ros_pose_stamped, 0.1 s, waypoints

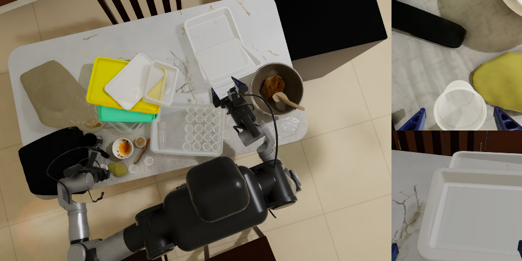R 436 -235 162, 95 12 -29, 13 -99 2, 103. L 277 454 45, 16 -11 -98, -56 -83 0, 61. Camera 185 -8 1410, 8 -3 -100, -36 -93 0
right_pose: {position: {x: 0.4357, y: -0.2351, z: 0.1622}, orientation: {x: -0.801, y: -0.055, z: -0.595, w: 0.031}}
right_gripper: {position: 0.1034}
left_pose: {position: {x: 0.2775, y: 0.4541, z: 0.0454}, orientation: {x: 0.951, y: -0.292, z: 0.095, w: 0.030}}
left_gripper: {position: 0.0608}

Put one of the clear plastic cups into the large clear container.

left_pose: {position: {x: 0.2793, y: 0.4533, z: 0.0454}, orientation: {x: 0.952, y: -0.288, z: 0.097, w: 0.034}}
left_gripper: {position: 0.0377}
